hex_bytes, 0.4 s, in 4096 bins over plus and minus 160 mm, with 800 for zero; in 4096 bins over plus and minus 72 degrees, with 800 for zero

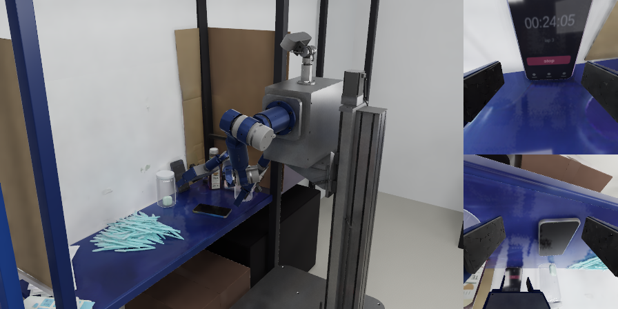R 40 843 1742, -46 89 8, -33 -9 -94, 86. L -216 846 1940, -60 62 50, 68 6 73, 86. Camera 906, 0 34 94, 100 0 0

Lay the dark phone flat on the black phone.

8008008008008008000008D28468897E77F77E1000
